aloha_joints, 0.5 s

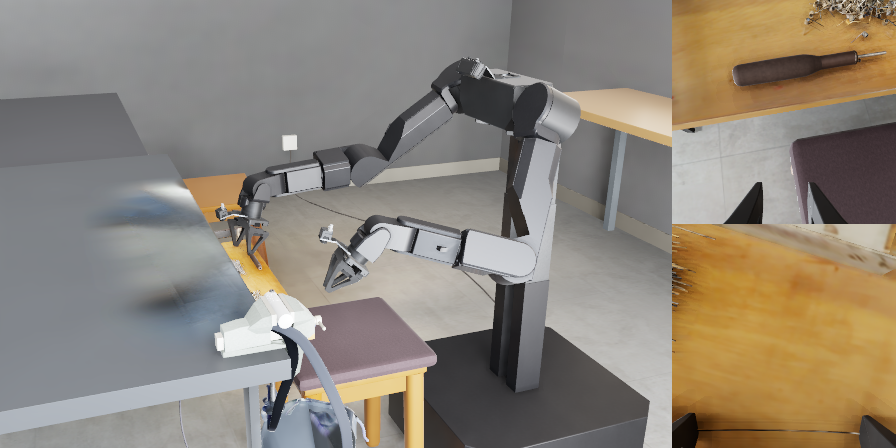R joints -54 7 10 -31 -11 16 68, 651 -223 13, 28 7 -96, 26 -97 0, 79. L joints 26 -20 -24 87 25 12 -62, 551 196 61, 66 -12 -74, -18 -98 0, 22. Camera 1087 1681 787, -33 -88 -34, -94 35 0
[0.460, -0.351, -0.420, 1.527, 0.444, 0.206, -1.087, 0.22, -0.942, 0.120, 0.168, -0.549, -0.183, 0.278, 1.190, 0.79]

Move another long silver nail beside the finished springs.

[0.460, -0.351, -0.420, 1.527, 0.444, 0.206, -1.087, 0.23, -0.957, 0.108, 0.157, -0.642, -0.193, 0.251, 1.314, 0.77]
